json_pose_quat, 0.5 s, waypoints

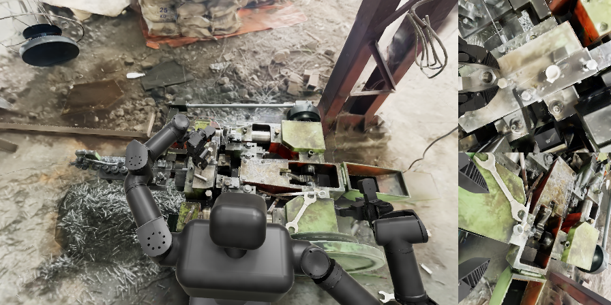R 264 -441 160, 53 22 -82, 38 -92 -1, 94. L 475 191 31, 0 0 -100, -47 -89 0, 26. Camera -179 20 1173, 55 2 -84, 6 -100 1
{"right": {"position": [0.264, -0.441, 0.160], "rotation": [0.061, -0.936, -0.184, -0.293], "gripper": 0.094}, "left": {"position": [0.475, 0.191, 0.031], "rotation": [0.001, 0.971, -0.240, -0.001], "gripper": 0.026}}

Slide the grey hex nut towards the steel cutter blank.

{"left": {"position": [0.462, 0.166, 0.037], "rotation": [-0.001, 0.972, -0.235, 0.002], "gripper": 0.000}}
